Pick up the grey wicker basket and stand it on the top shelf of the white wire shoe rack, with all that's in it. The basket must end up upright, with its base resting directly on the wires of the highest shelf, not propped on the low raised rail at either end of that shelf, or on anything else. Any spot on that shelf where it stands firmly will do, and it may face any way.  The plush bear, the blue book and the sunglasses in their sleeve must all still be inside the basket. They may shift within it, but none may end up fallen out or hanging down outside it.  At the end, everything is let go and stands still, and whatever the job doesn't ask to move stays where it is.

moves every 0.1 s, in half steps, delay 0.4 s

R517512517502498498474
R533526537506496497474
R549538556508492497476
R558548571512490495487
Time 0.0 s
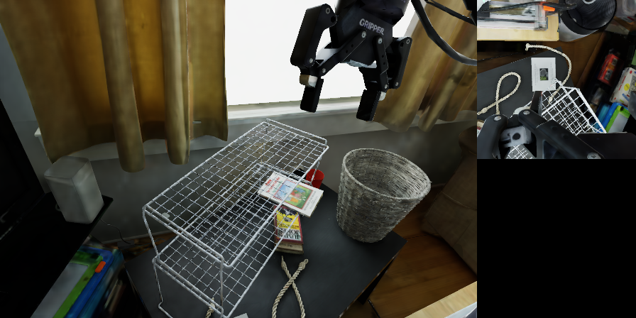C537 R533541323486592465408474470087e620479255

R562550575512490495500
R562552577512488495500
R562550575512488495500
R564550576512488495500
R547538556510490497500
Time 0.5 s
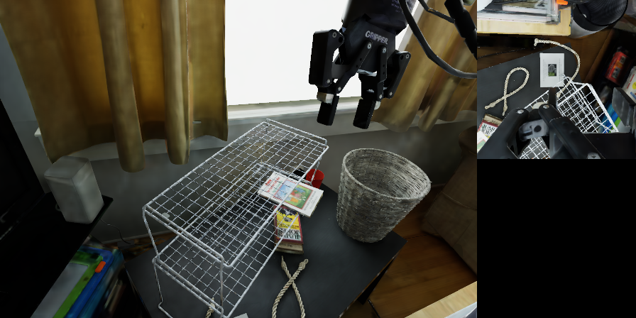C537 R539546330488594467408477467060e619478256

R547538556510490495500
R549540560512490495500
R556544569512488495500
R562550573512488495500
R566552576512488495500
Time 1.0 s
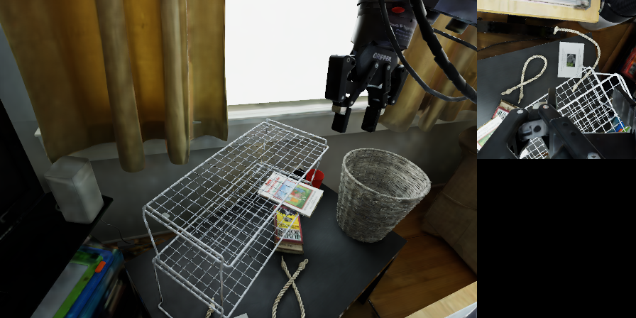C537 R549555341492596472410481461061e618477258

R566554576513488493500
R547538556510490495500
R547538556510490495500
R549540560510488495500
R558546569513488493500
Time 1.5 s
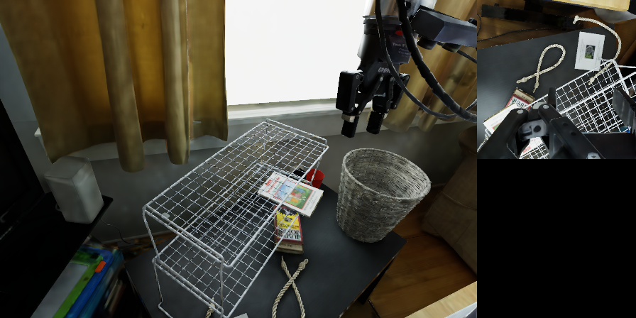C537 R558563352496598479411487455061e616476261

R548538554508490495500
R549542556508490495500
R553544561510490495500
R560548569513488493500
R548538554508490495500
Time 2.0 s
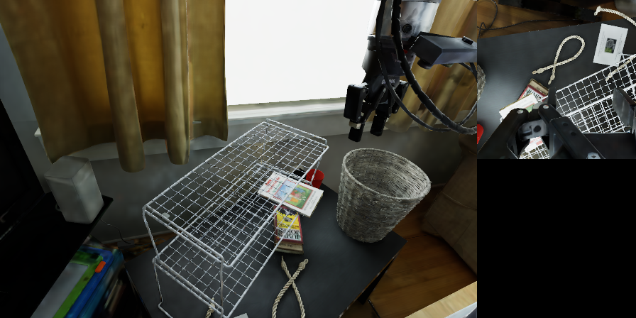C537 R567570362500599484413492451061e614475265

R550540554508490495500
R551544558510488495500
R559550567513488493500
R562556569513488493500
R564560572513488493500
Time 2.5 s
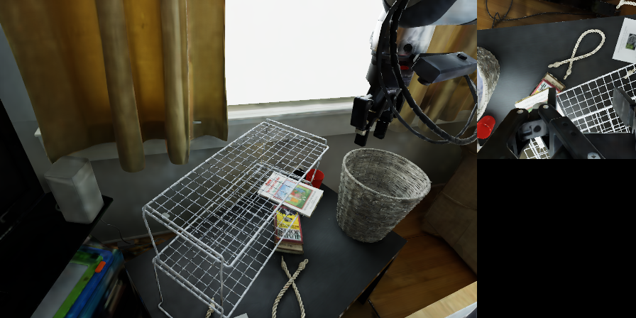C537 R575578371503599489415496447061e612473270

R564560572511486493500
R548544554508488495500
R548544554508490495500
R549546558511488493500
R557554565513488493500
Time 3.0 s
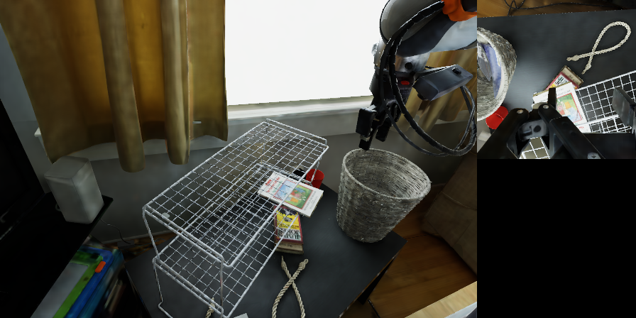C537 R584587381506600496418502443061e609472277

R546544552509490493500
R548550552508490495500
R547552556509488493500
R555556563511488493500
R559566565509490493500
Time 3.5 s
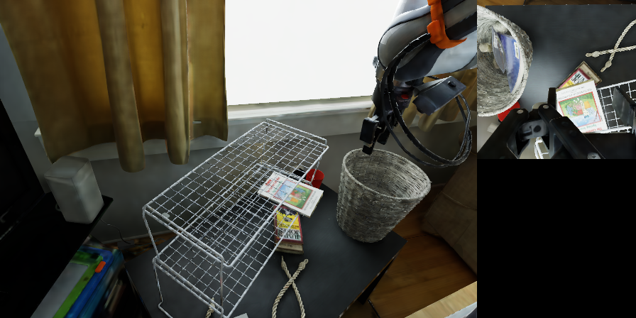C537 R592595390508600502421508439061e607471287

R559570567506492495500
R555570567504492496500
R543554558502494496500
R534550551502494496500
R525544542
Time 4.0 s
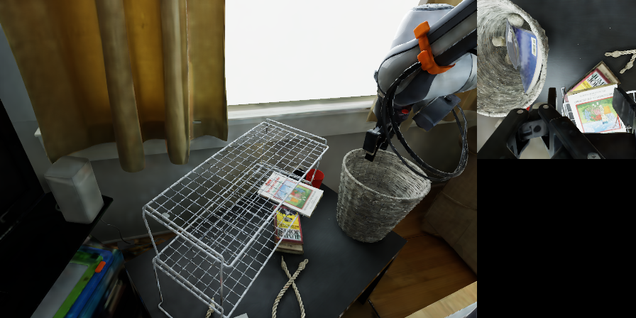C537 R600605398511599507424513437061e605472298

R521540538
R519536532
R520530530
R516524527
R514520525
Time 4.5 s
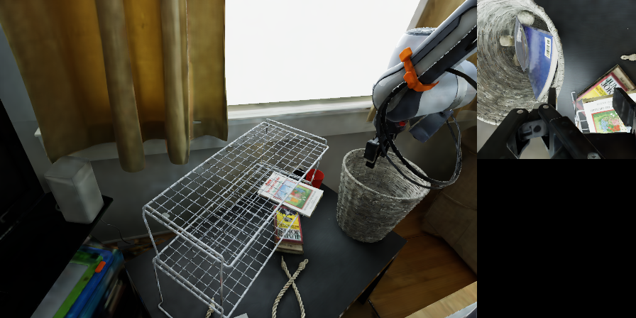C537 R606616404512599508425514435061e602475311

R514518525
R514518523
R514518523
R510512521
R508508519
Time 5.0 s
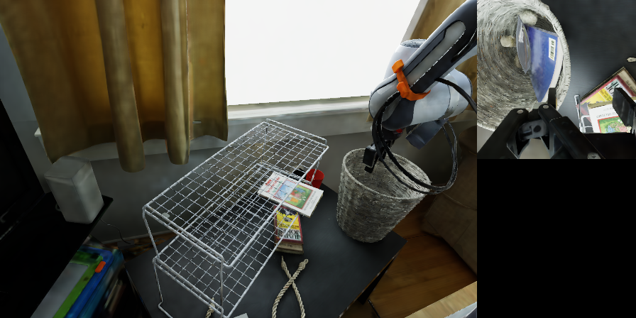C537 R608621406513599508426515435061e601477317

R506502519
R507500517
R507498517
R507498515
R505498512
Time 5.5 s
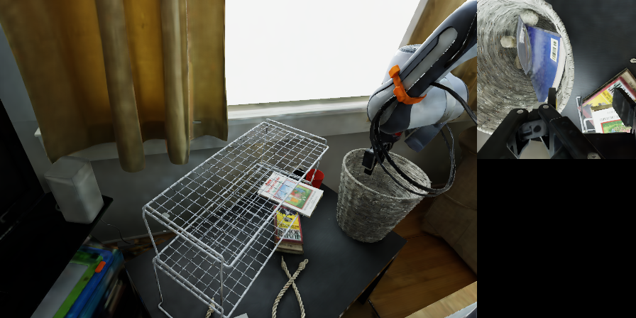C537 R609624407513599508426515435061e601478320

R503500508
R502500504
hold
hold
hold
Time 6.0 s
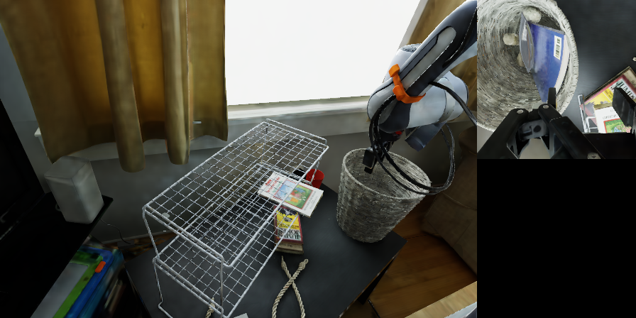C537 R609624409512599509426515435061e601479321

hold
R502528502
R506554504
R507582507
R511600507
R509592511
R509592513
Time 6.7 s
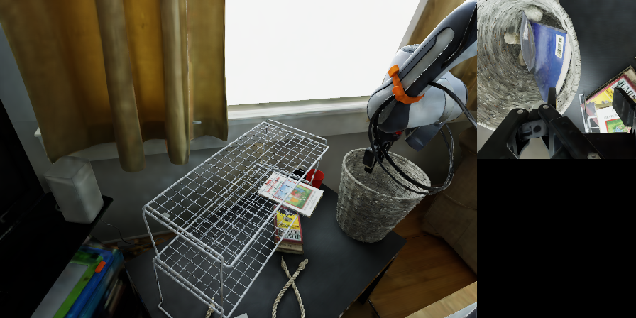C537 R610625410512599509426515434061e601480323

R507590517
R507584517
R507578515
R505564514
R503552512
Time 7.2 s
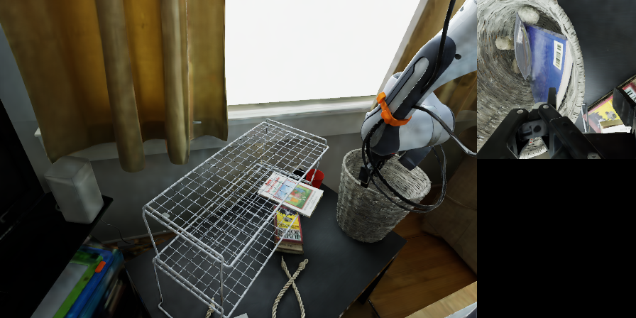C537 R612639410512599509426515434061e599486333

R499532510500500500460
R497516508500500502460
R496504506500500502460
R496498506500500502460
R498496502500500500461
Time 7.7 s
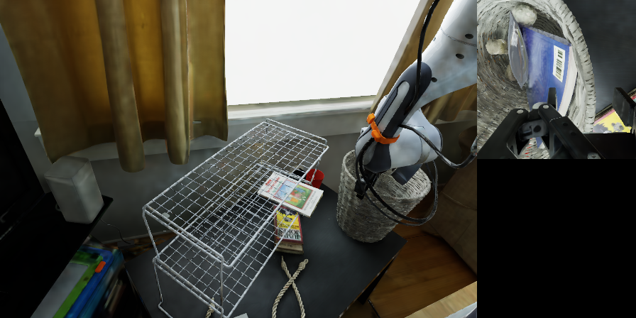C537 R613653411513599509426515434060e599495344

R498498500500500500471
R496498500500500500481
R498498498500500500489
R498498498500500500489
R498498498500500500489
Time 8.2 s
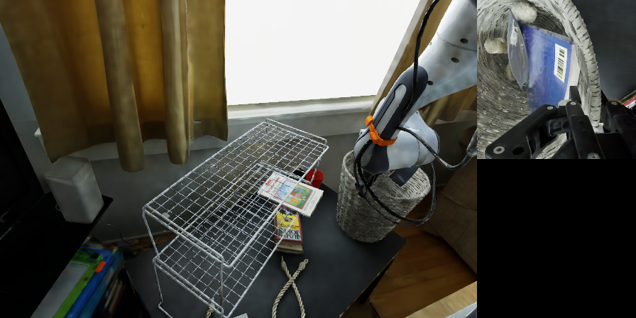C537 R613654412512599509426515434014e599497346

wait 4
R500486500504500496490
R502474500507500491490
R502446502509500489490
R498418502511502489490
R494392503511502493490
R498372504508502497490
R502390502506502499490
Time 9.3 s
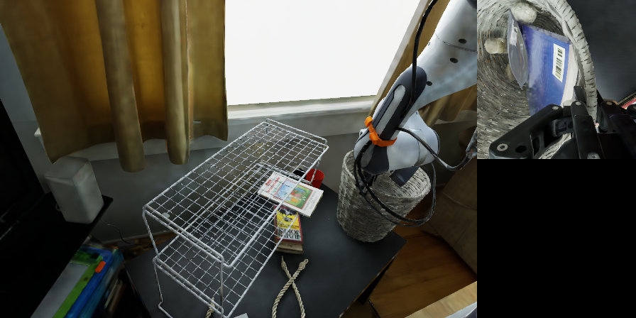C537 R614654412513599509426516434010e598497346

R504414498
R506442497
R504464494
R504472498
R504472502
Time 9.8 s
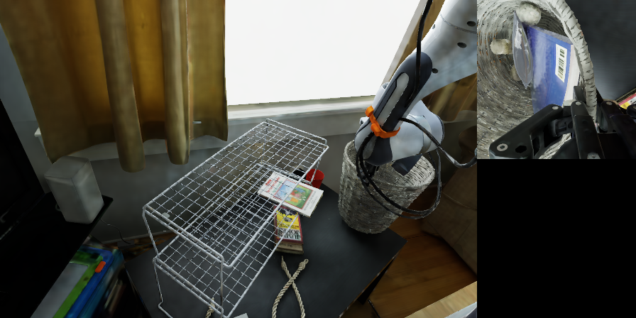C537 R613642413518598513428522434010e593491338

R501472506
R501476506
R500484502
R500494500
hold
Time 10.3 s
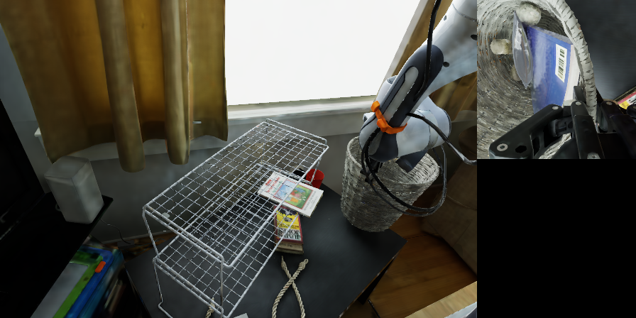C537 R613640412518598513428522434010e594488335

R500506498
R500506500
R500506502
R500504504
R499504506
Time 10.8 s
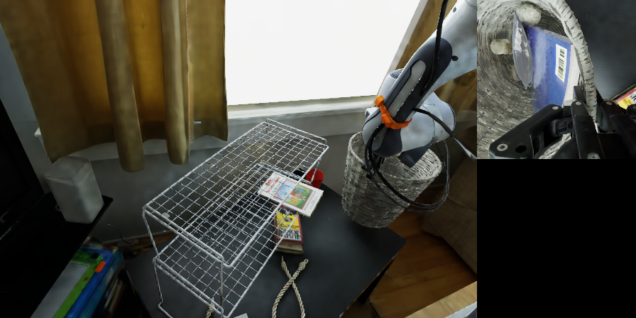C537 R613636412518597514427523435010e594486332

R501504506
R501504506
R501504506
R501474506
R499444506
R500398504
R496358500
R493330493500498504490
R489318487
R487318483500496504490
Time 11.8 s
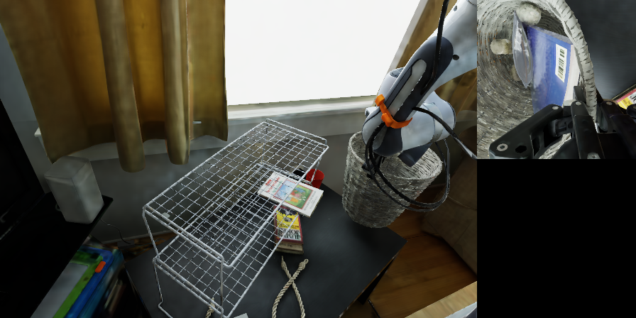C537 R613635412518597514427523435010e594486332

R488322481500494504490
R489326483500492502490
R489328485500490502490
R485330487500488502490
R481330488500486502490
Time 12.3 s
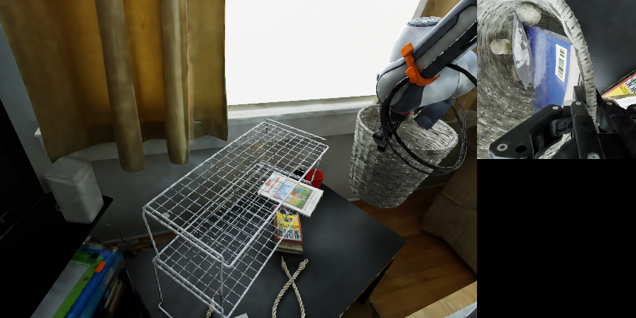C537 R613610414519597513427523435010e601476313

R469332487498484500490
R459334487498484500490
R435342483498484500490
R417350481498482502490
R404380478498484502490
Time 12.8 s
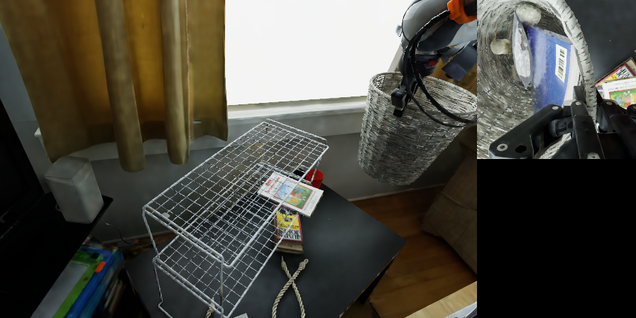C537 R612578411517598513428521434010e611472292

R398408477498484502490
R397430479498486502490
R423454486498492502490
R419466485498492502490
R413474483498494502490
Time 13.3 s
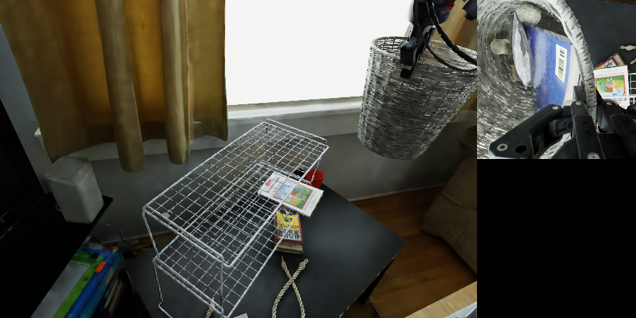C537 R602552407516598513432521430010e614472281

R399476480498492502490
R413478483500494502490
R409480482500494502490
R407482482498494502490
R398484477498492502490
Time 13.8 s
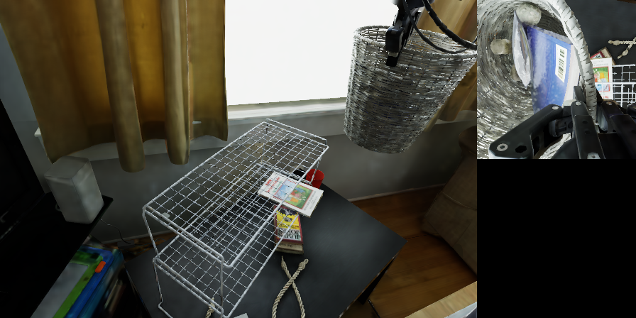C537 R589546404516598513435520427010e614472280

R415486483498494502490
R409488484498494502490
R407488484498494502490
R395490481496494502490
R413490487496494502490
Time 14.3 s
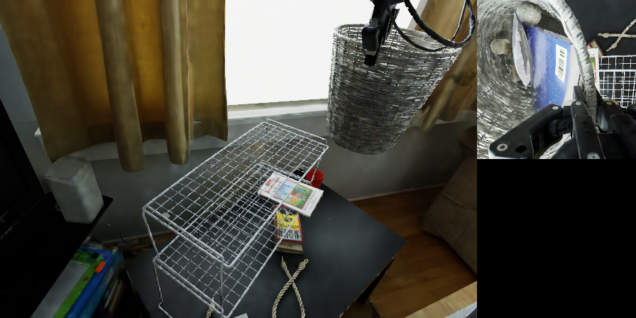C537 R577545400515598513437520425010e613472280

R407490486496494500490
R405490486496494500490
R393490483496494500490
R409492486496494500490
R405492484496496500490
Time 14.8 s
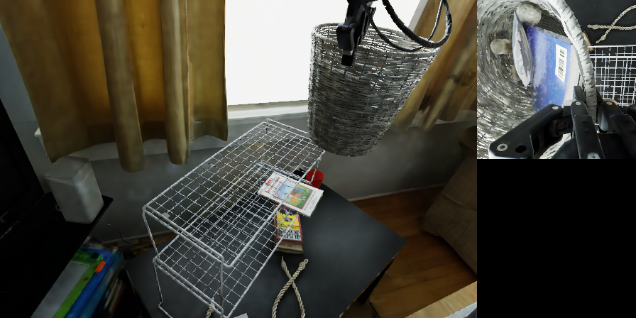C537 R561545395514598514439519424010e611472281

R403494484
R395492481496496500490
R411494485496494502490
R405494482496494502490
R403496482496496500490
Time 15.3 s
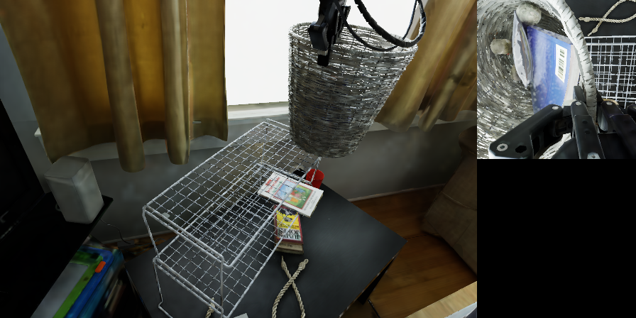C537 R548544392514598514440520422010e607471283

R393496479
R411496483
R407504482494496499490
R405510482494496499490
R398516477494498499490
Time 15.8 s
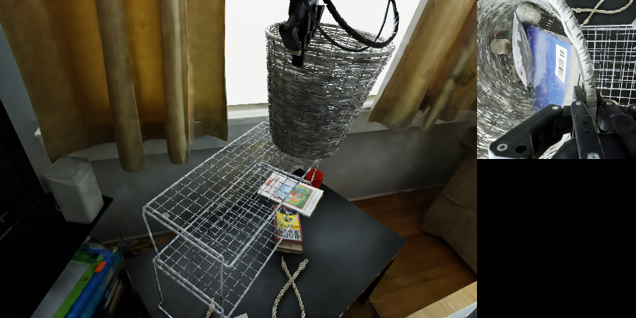C537 R534544389513598515441520422010e603471287

R411514481494498499490
R419526481494498499490
R433534486494498499490
R441540487
R445538489
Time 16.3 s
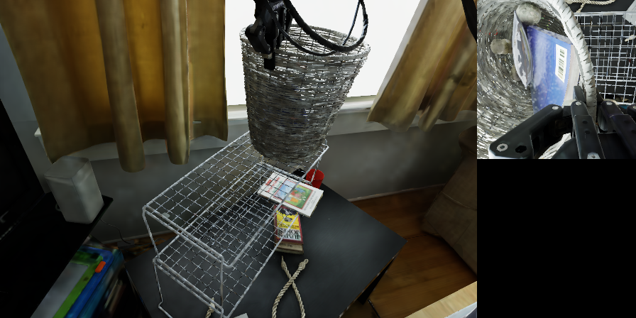C537 R519546385513598515441520422010e598471291

R450528494
R460524499
R468522499
R472520500
R476522498
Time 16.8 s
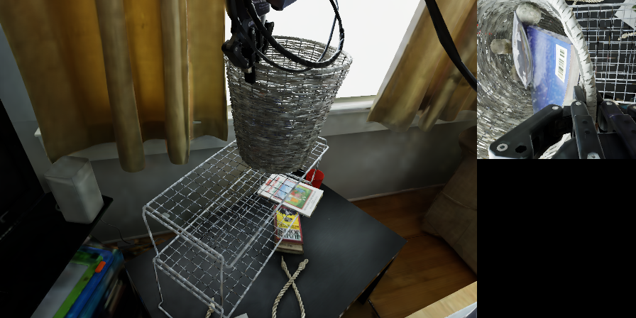C537 R512551383515598513441519422010e593472295

R476524498
R478526496
R480528494
R482522495
R483516493
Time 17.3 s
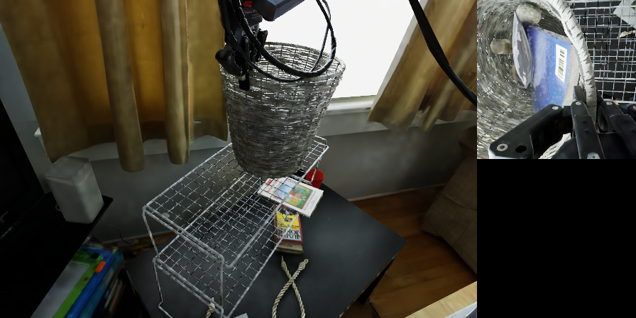C537 R509555383515598512441519422010e591473297

R485510493
R485510493
R485508493
R485510493
R486508495
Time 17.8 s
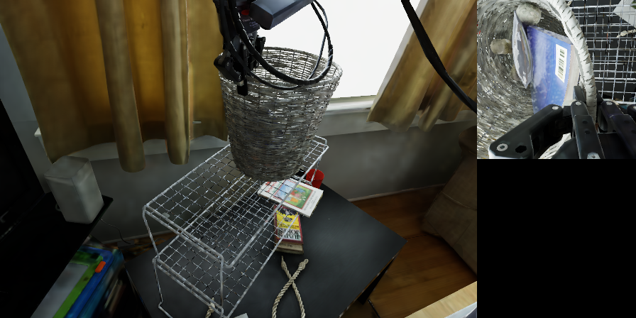C537 R509558383514598512441518422010e590473298

R490508495
R496508498
R498506500
R500506500
R500506500
R500506500
R500506500
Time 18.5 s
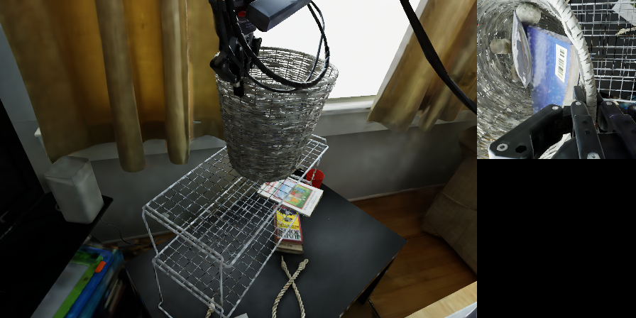C537 R507558382513598513442518421010e590473297

R500506500
R500506500
R500506500
R500506500
R500506500
R500504500498498500524
R500502500498498500524
R498480498498498500540
R495456494500500500540
R491418487500500502540
R490388481498500500540
R492362473498500498540
R495346467496500498531
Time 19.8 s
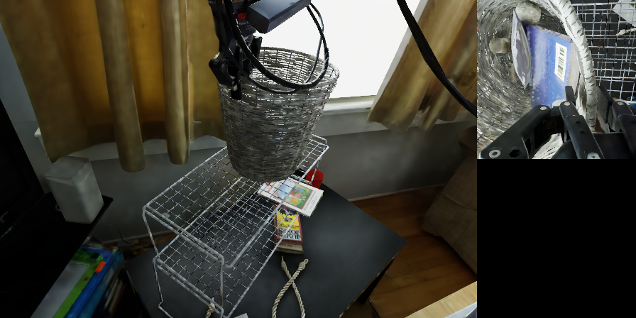C537 R507559383513598513442518421033e590473298

R498382472496500498521
R504424476496500498512
R507464483
R509484485496500496500
R509488485494500496500
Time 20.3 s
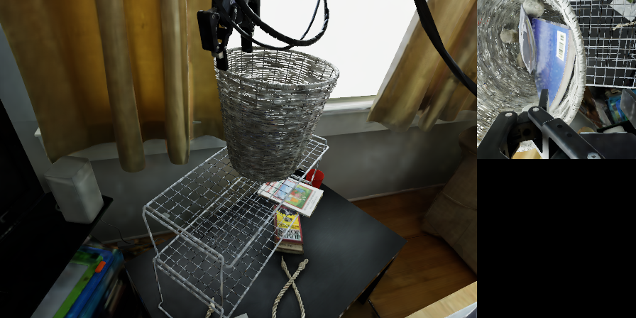C537 R503541382512598514442519421079e590473297

R509488485496500496500
R507488487
R503490490
R501492494
R502496496
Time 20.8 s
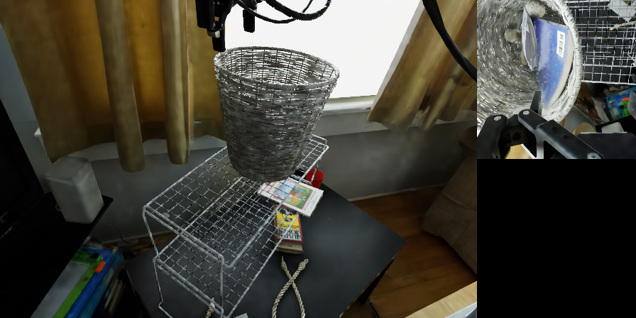C537 R503536381512598514442518421087e590473296

hold
hold
hold
hold
hold
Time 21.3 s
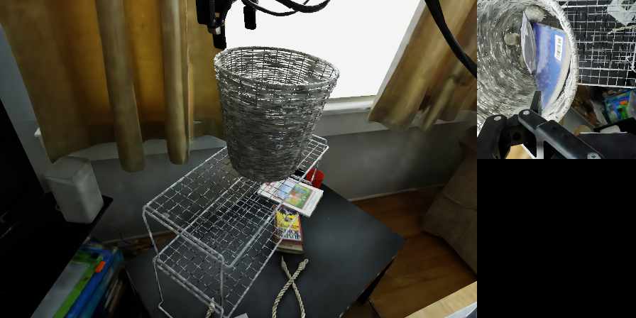C537 R503534379513598513443518420087e590473296

hold
hold
hold
hold
hold
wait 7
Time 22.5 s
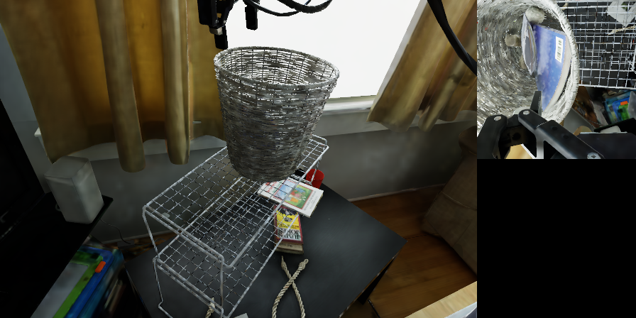C537 R504534379513598513442518420087e590473296

done
